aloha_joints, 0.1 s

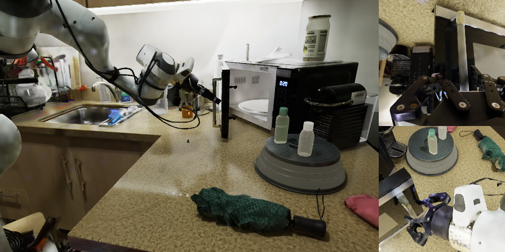R joints 62 41 -60 -106 -22 171 71, 784 103 174, 73 -36 -58, 44 90 0, 50. Camera 92 -514 392, 62 71 -33, 74 -67 -3
[1.074, 0.722, -1.040, -1.854, -0.392, 2.992, 1.245, 0.56]

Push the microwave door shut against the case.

[0.866, 0.705, -0.902, -1.753, -0.390, 3.031, 1.121, 0.56]
